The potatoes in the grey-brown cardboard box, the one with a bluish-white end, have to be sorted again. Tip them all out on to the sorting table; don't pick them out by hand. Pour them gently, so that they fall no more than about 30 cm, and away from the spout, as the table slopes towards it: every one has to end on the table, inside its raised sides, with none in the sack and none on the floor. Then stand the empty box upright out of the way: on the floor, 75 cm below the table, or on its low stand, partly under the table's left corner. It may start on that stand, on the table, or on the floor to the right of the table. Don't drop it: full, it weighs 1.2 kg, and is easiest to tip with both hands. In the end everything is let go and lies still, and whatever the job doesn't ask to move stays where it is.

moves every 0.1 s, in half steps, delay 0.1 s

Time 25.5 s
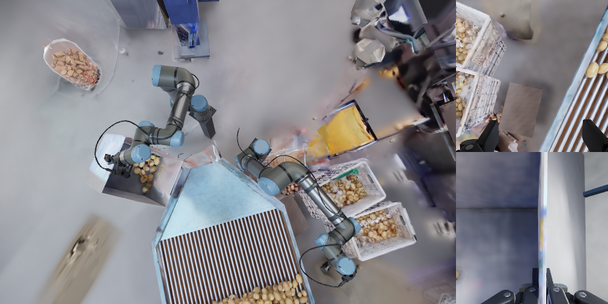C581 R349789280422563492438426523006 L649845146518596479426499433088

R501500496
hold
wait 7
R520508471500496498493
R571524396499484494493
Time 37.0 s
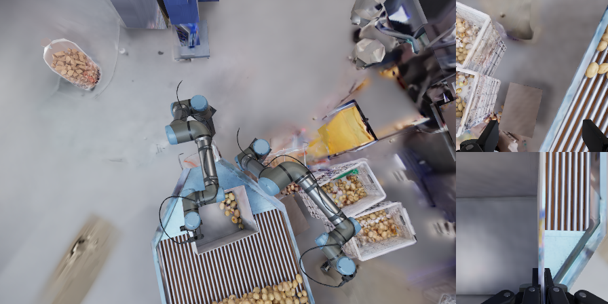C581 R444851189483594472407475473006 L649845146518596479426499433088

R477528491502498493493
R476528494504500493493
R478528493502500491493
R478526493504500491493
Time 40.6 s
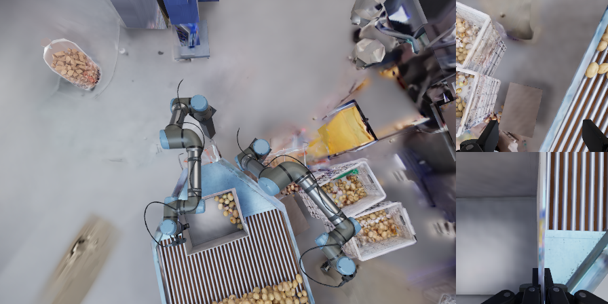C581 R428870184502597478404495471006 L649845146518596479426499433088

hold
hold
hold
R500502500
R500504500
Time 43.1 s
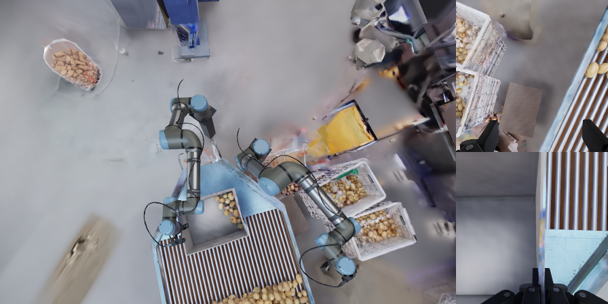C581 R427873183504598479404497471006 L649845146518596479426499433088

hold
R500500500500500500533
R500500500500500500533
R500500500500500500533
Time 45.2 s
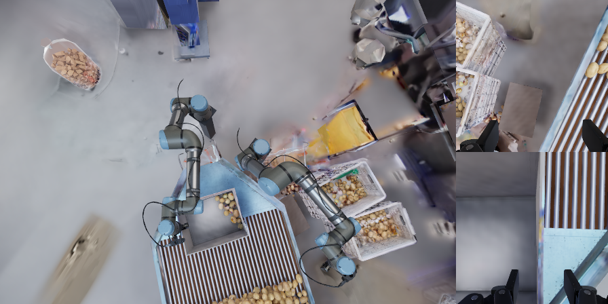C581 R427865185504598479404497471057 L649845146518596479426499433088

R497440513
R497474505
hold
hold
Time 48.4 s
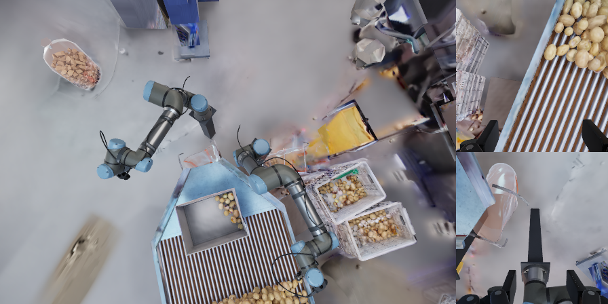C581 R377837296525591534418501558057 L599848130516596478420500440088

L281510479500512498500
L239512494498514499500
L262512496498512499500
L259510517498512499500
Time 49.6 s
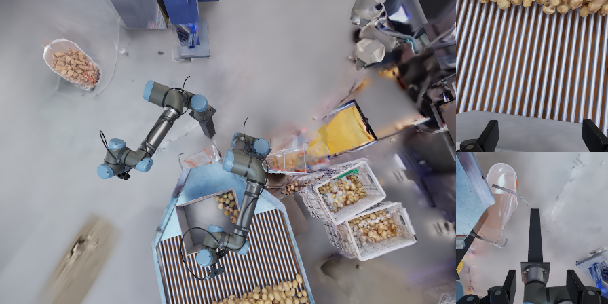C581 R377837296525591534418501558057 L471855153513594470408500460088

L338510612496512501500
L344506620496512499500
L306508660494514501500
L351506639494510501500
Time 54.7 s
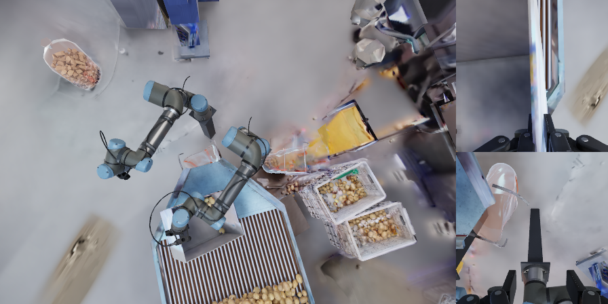C581 R377837296525591534418501558057 L428832182469585457413456477011

L500392500488504542489
L500404500488504542490
L500422500488502544490
L500432500488502544490
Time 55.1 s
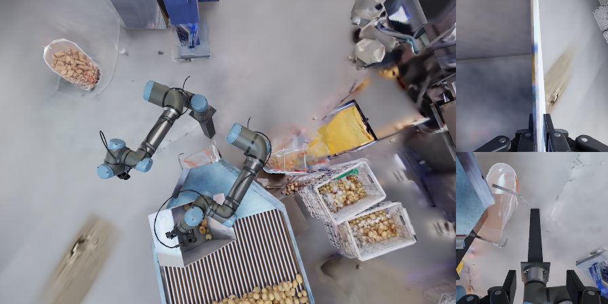C581 R377837296525591534418501558057 L427815182447570453428433483008

L500428500491502539493
L499418502492502535494
L499438502495500522494
L500470502496500509494
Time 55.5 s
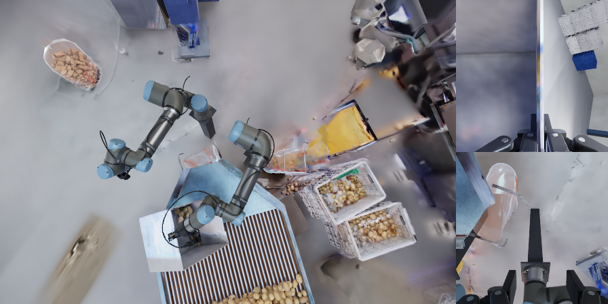C581 R377837296525591534418501558057 L427803182432555450444418487007

L502494501
L500494502
L500494502
L500494502
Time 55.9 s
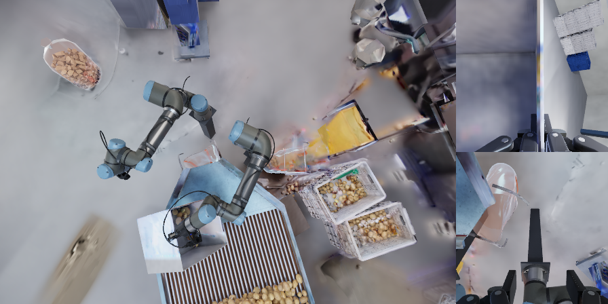C581 R377837296525591534418501558057 L427803182433555450444418487007

L500494502
L500496502
hold
hold
hold
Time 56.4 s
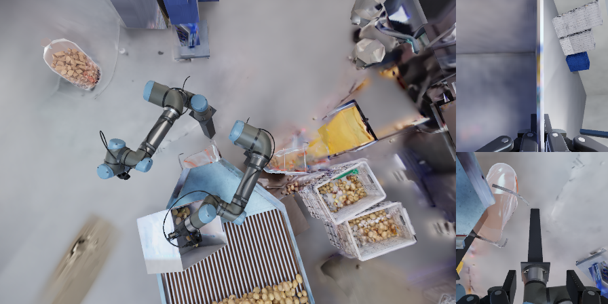C581 R377837296525591534418501558057 L427803182432554450444418487007

hold
L498498484499500504494
L495496444499498513494
L494496384497496523494
L502498331498496533494
L518508294495496540493
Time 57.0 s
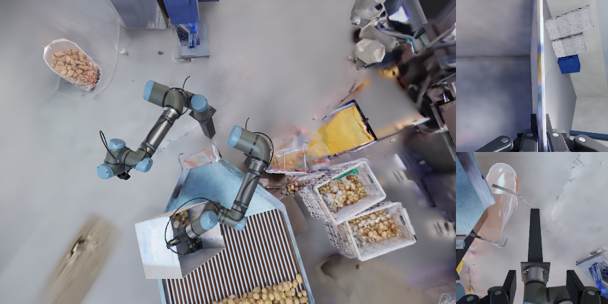C581 R377837296525591534418501558057 L426802166427545448455412488007

L540524282494498545493
L565546286492502543493
L589564307489504540494
L602578337489506531494
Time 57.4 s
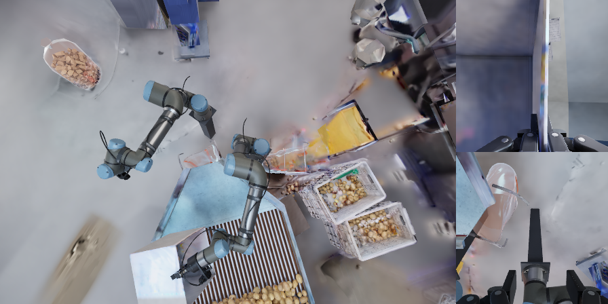C581 R377837296525591534418501558057 L436808128418521447480402493007

L601582374492506525493
L585576411494508518493
L556554449497506511493
L525528477
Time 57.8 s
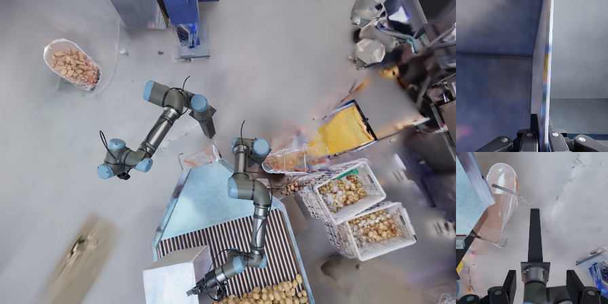C581 R377837296525591534418501558057 L452821110414507450493400498008

L506508492500500500492
L501502496500498500491
L501502498500500500490
L500502498500500500489
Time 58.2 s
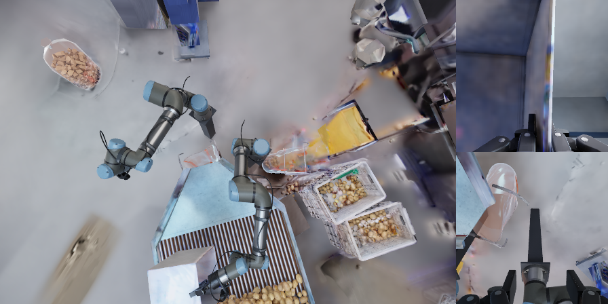C581 R377837296525591534418501558057 L453821109414507449493400499011

L500504500502500500489
L501504496
hold
hold
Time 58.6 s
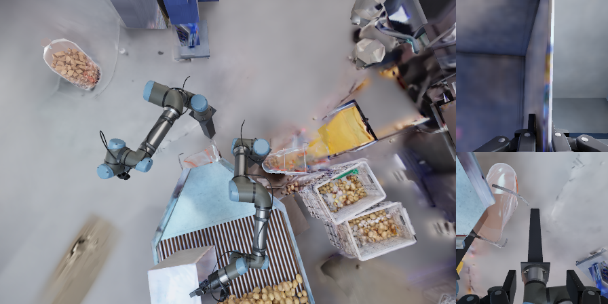C581 R377837296525591534418501558057 L453822108414507449493400498011

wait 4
L507500502
L515504504499500502490
L522506505
L524506505
L523508503500500502490
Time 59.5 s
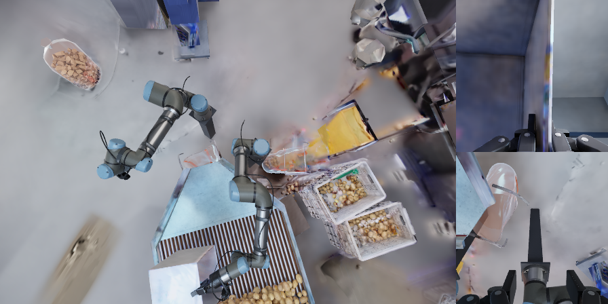C581 R377837296525591534418501558057 L455823109414506450494400498011

L522504505
L524506505499500504490
L524510505
L524506505
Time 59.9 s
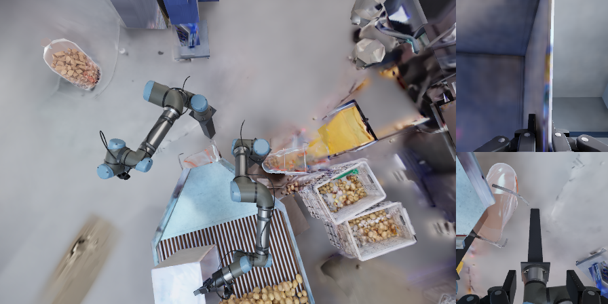C581 R377837296525591534418501558057 L459823110414504450496400499011

L523510503
L524506505499500502490
L524508505
L524508505
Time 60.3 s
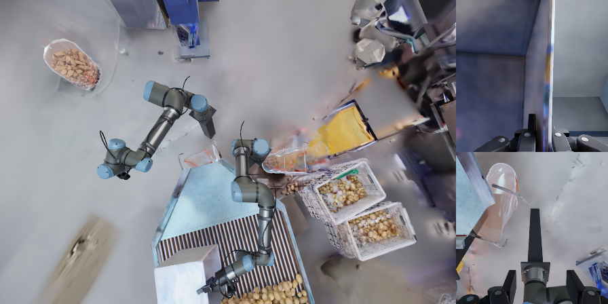C581 R377837296525591534418501558057 L463824111413502450497400500012

L523514503500498502490
L523510503
L523508503501500504490
L523508503
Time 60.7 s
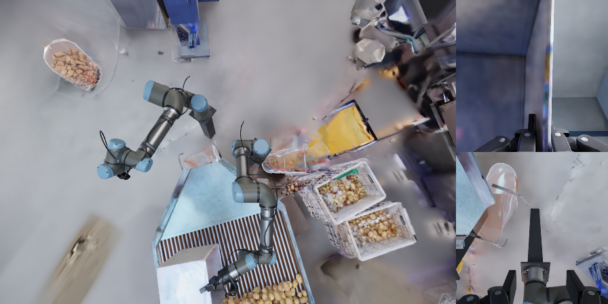C581 R377837296525591534418501558057 L466826112414502450498400500011

L524508505
L523514503500498502490
L523512503499498504490
L523510503
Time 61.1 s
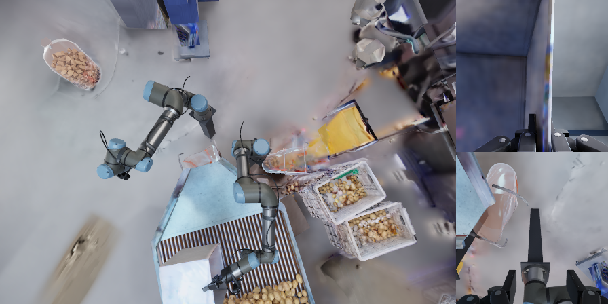C581 R377837296525591534418501558057 L470827113414500450500400500011

L523512503
L523516503500500502490
L521514503499500504490
L521512503
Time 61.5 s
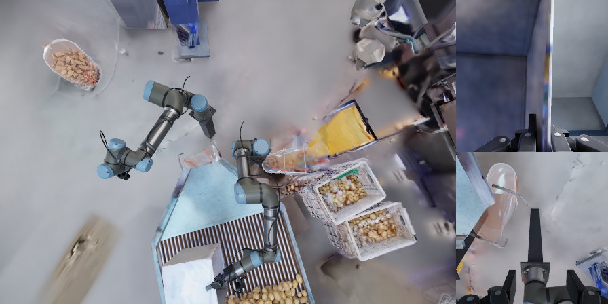C581 R377837296525591534418501558057 L474828114414498450502400501011

L523516501501500504490
L523516501
L523516503
L523516503
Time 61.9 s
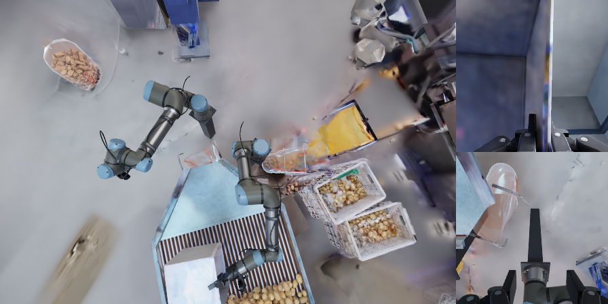C581 R377837296525591534418501558057 L477829115413496450504400501010

L523516503
L521514503
L521514503
L521514503
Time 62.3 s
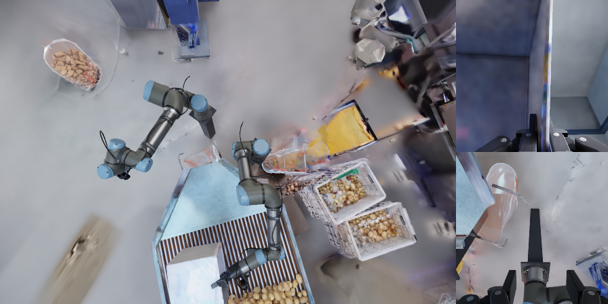C581 R377837296525591534418501558057 L481831115413496450504400501009

L521512503
L521512503500500502492
L521510503
L517508502
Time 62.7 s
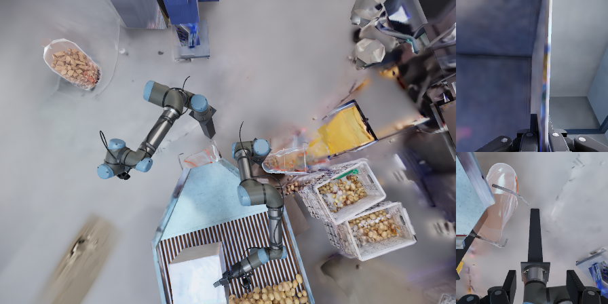C581 R377837296525591534418501558057 L484833116413495450505400501008

L515512501
L515512501
L515512501
L515510501
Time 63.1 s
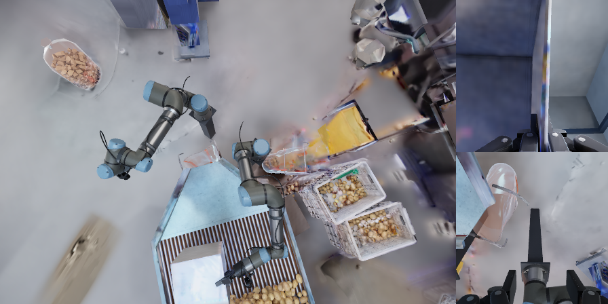C581 R377837296525591534418501558057 L486834117413495450505400501007

L515510501
L515510501
L513508501
L511508502
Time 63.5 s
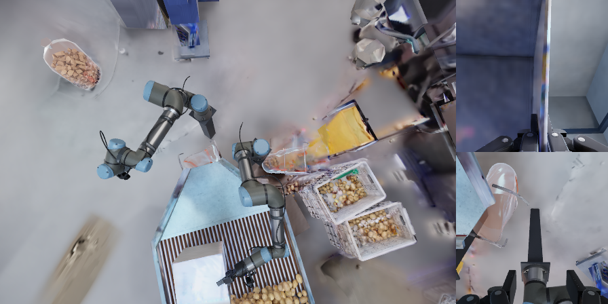C581 R377837296525591534418501558057 L488835117413495450505400501007

L511508502
L510508500
L510506500
L510506500
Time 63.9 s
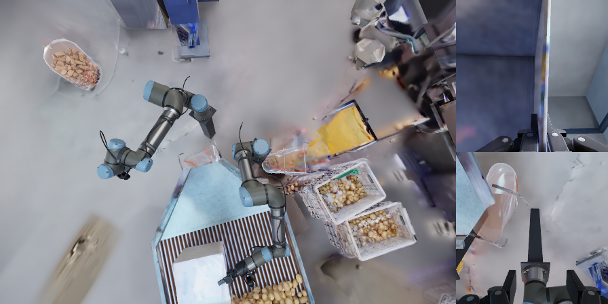C581 R377837296525591534418501558057 L489835117413495450505400501007

L510508500
L508508498
L508508498
L508508498
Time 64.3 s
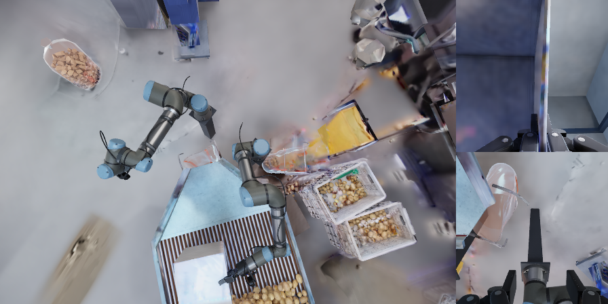C581 R377837296525591534418501558057 L490835118413495450505400501007

L510510500
L500500500
L500500500500500500494
hold
hold
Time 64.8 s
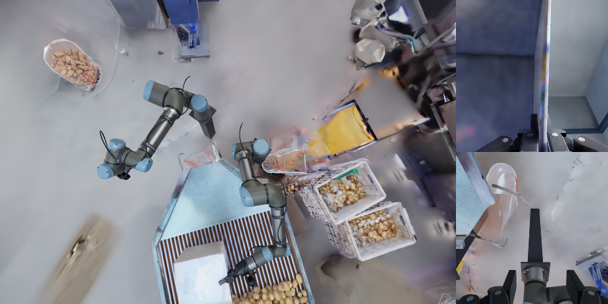C581 R377837296525591534418501558057 L490835118413495450505400502007

L501506498
L503506497
L501506498
L513506501499498513494
L521506503497498523494
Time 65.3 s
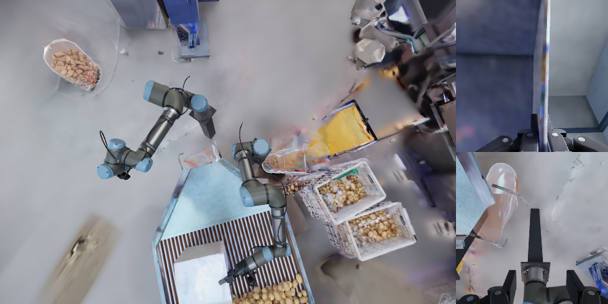C581 R377837296525591534418501558057 L490835118413494450506400502007

L530506505497498523493
L532504505499500515492
L534506504500500508490
L534506504500500508490
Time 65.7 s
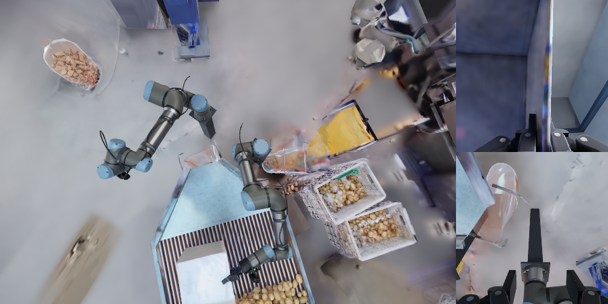C581 R377837296525591534418501558057 L496835119415483450517402504010

L532506505500500508490
L532506505500500510490
L532506505498500511490
L532506507498500509490
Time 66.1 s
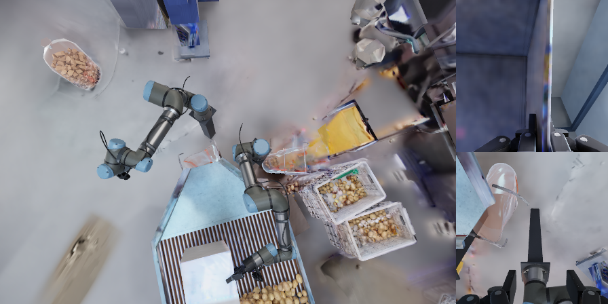C581 R377837296525591534418501558057 L501834121416477450523403505010

L532506507498500509490
L532508507500500508490
L532508505500500508490
L532508505500500508490
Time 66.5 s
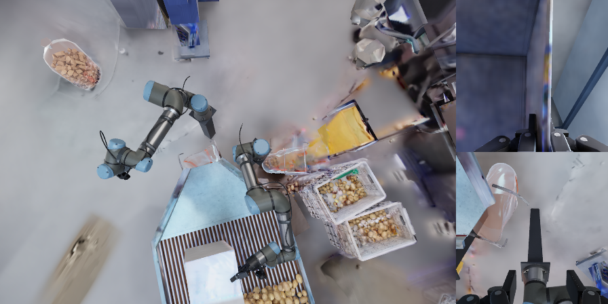C581 R377837296525591534418501558057 L507835122418472450528404507010

L532508505498500509490
L532508507498500511490
L532510505500500510490
L532510505500500508490
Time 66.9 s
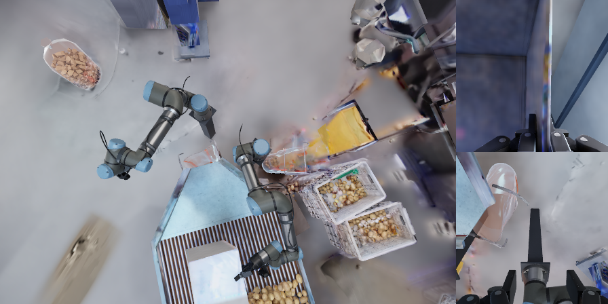C581 R377837296525591534418501558057 L513835123420467451534406508010

L530510505500500508490
L532510507498500509490
L531510507500500510490
L530510505498500509490
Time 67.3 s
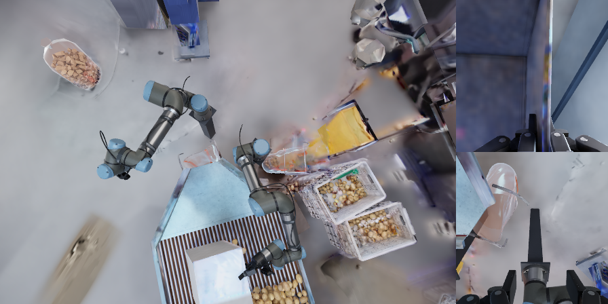C581 R377837296525591534418501558057 L519836124421462451539408509010

L530512505500500508490
L530512505498500509490
L521510503499500506490
L517510502499500506490
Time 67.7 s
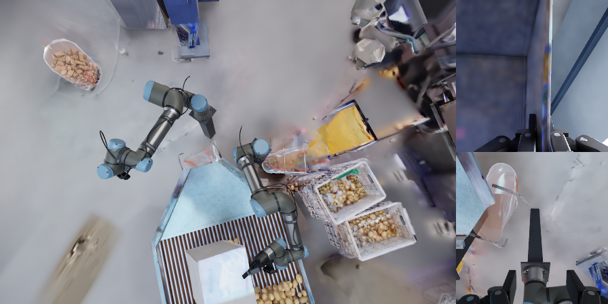C581 R377837296525591534418501558057 L524837126424457452543411510010

L517510502
L519510504501500506490
L519510504499500506490
L517508504499500506491
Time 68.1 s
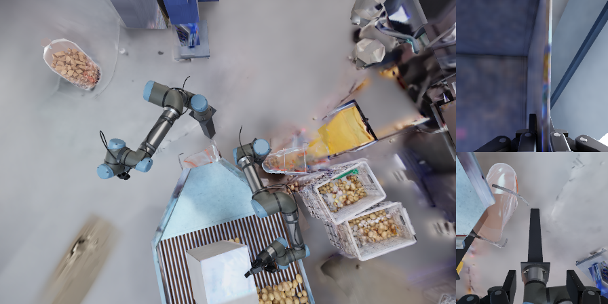C581 R377837296525591534418501558057 L526838126425455452546412510010

L517508502
L513508501501500504490
L513506501
L513506501499500506491
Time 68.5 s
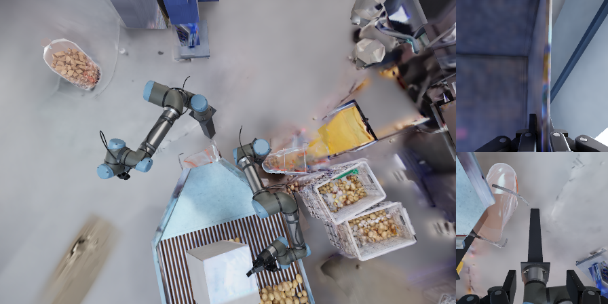C581 R377837296525591534418501558057 L529839127426453452548413511010

L513506501
L513506501
L511504502
L511504502500500502491
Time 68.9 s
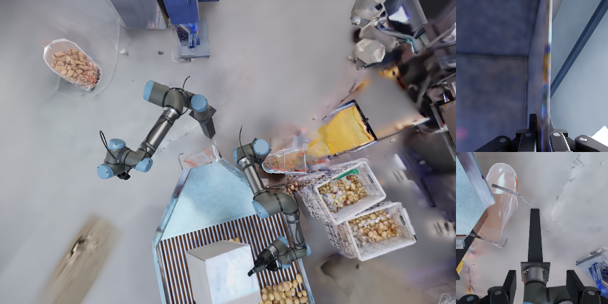C581 R377837296525591534418501558057 L531840127427452452550414511009

L508502500
L506502501499500504492
L506502501
L506502501
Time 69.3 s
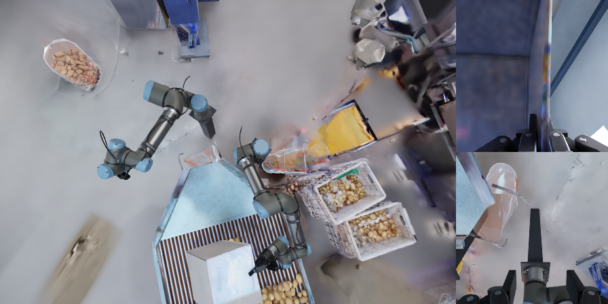C581 R377837296525591534418501558057 L532840127427450453551415511009

L506502501
L508502500
L508502500500500502492
L506502501
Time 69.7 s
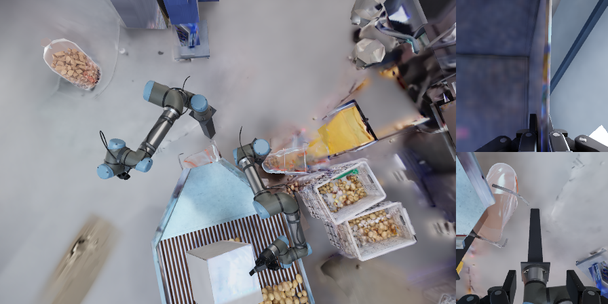C581 R377837296525591534418501558057 L533841128427450453551415511009

L506502501499500504492
L506502501
L508502500
L506500501
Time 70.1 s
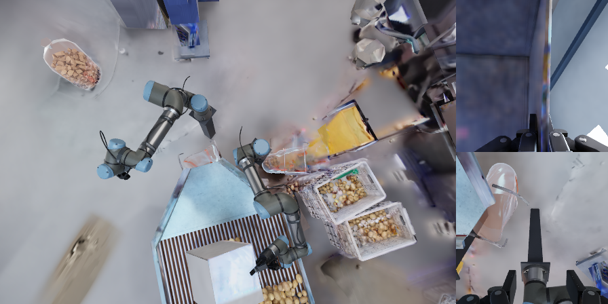C581 R377837296525591534418501558057 L534841128428449453553416512009

L506500501
hold
hold
hold
